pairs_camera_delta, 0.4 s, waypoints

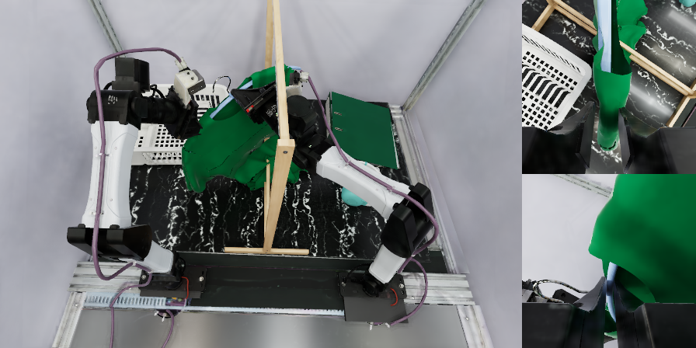R -59 -206 709, -58 -75 31, 23 21 95, 8. L -162 -125 715, 67 -9 74, 57 70 -43, 25. Camera 918, 2 -50 -87

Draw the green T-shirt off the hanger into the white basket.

R: position x=+2 y=+3 z=+6 rotation rx=-0.5 ry=+2.1 rz=-0.7 grip=-8 | L: position x=+1 y=-1 z=-1 rotation rx=+0.6 ry=+0.4 rz=+0.3 grip=-24
